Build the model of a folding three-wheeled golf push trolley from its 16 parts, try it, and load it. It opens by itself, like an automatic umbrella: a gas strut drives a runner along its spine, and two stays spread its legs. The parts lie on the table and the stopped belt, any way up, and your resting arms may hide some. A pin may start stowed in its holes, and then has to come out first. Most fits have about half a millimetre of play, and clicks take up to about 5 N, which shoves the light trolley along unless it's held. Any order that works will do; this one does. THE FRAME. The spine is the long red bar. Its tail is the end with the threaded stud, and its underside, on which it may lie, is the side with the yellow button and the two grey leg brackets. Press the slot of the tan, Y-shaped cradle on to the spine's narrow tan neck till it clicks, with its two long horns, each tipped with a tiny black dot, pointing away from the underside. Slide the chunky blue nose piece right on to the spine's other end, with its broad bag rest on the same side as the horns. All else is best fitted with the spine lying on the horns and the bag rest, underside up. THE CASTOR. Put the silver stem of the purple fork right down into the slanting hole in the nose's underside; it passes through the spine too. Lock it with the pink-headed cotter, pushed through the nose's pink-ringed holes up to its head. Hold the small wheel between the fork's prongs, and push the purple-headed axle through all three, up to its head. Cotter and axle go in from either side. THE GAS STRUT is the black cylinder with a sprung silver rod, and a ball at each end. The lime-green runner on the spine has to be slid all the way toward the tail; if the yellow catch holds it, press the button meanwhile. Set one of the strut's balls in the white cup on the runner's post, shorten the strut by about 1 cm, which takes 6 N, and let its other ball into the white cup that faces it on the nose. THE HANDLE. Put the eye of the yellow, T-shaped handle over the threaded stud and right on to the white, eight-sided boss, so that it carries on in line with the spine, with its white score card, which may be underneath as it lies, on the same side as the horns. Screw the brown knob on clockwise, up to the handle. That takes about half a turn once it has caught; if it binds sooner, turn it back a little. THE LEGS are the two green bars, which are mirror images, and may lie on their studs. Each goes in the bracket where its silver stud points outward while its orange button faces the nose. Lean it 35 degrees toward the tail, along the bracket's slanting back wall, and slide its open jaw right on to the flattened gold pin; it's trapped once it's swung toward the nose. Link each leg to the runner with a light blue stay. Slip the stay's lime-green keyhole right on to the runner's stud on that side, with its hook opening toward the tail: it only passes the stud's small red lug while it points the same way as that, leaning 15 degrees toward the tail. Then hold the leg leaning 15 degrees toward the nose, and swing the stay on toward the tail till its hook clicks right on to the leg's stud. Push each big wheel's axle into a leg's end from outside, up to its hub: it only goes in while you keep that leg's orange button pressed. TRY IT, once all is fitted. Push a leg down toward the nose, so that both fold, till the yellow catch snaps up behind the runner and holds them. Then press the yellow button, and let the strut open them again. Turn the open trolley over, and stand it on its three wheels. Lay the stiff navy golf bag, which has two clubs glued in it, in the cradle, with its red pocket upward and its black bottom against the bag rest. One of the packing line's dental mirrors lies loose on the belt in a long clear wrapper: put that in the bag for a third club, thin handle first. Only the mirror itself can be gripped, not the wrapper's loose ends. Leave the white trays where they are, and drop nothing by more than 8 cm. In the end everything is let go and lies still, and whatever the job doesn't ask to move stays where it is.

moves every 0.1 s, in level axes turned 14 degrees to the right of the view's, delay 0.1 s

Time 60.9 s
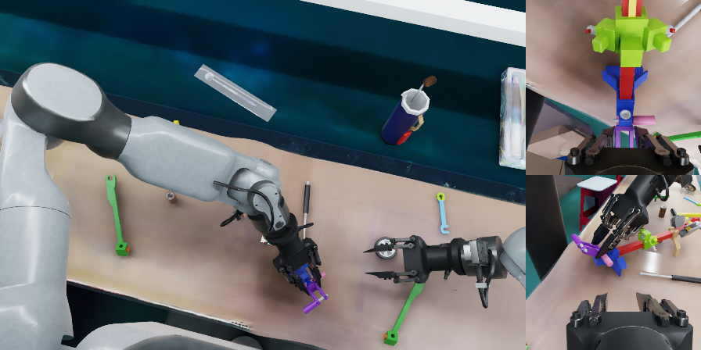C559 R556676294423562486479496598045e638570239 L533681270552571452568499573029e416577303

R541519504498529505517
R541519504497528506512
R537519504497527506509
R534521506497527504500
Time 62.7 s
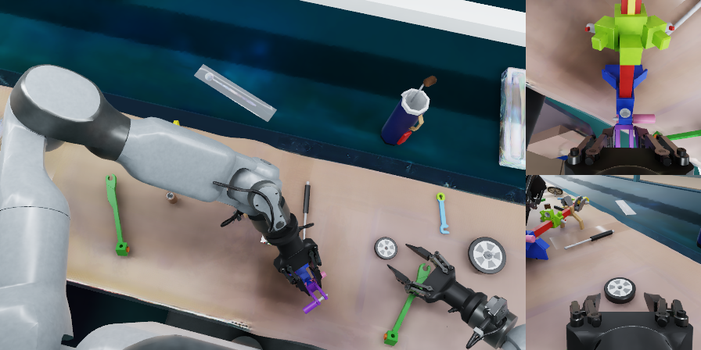C559 R573693305426550545553502585066e639572234 L533681270552571452568499573029e415578303

R484507506 L494493505
R486507505499500500500 L489485510
R492505502499501500476 L488479514500498500500
R496501500500500500476 L488477513499498501500
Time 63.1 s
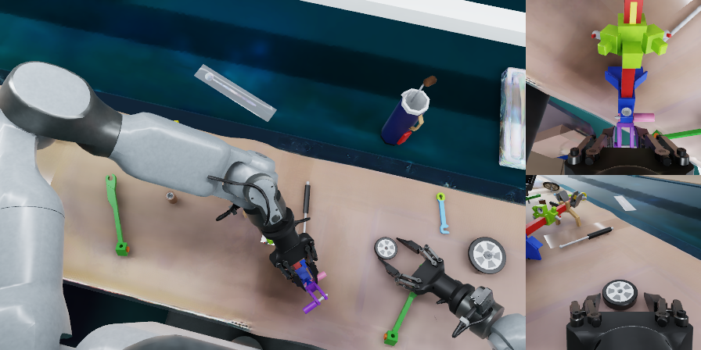C559 R568696307426551545553503585063e638574238 L530677272552571452568500573029e412576302

R499500499500500500483 L491477507491488504500
R499500500500500500491 L496477502485479506500
R499489500500500500491 L499479494480475507500
R499479499500500500491e505491475 L503479491478474507500
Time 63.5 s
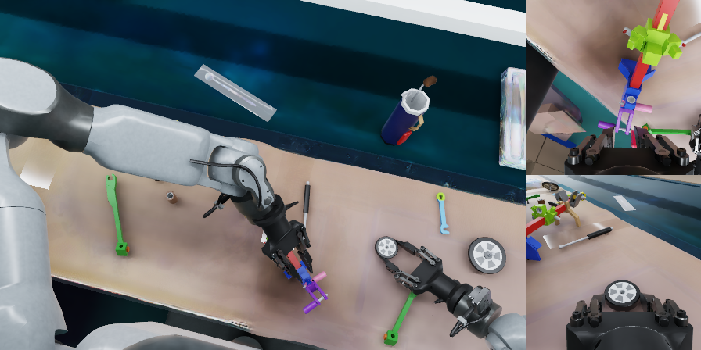C559 R568696307426551544553503585052e638574238 L527668275558567453550517585029e404572298

R499467501499500502490 L504482488477475508500
R500463499496501504490 L505483486476476508500
R495462490488503510490 L506484485476477508500e480519483
R488462483482504516490 L505486485475477508500e481520482
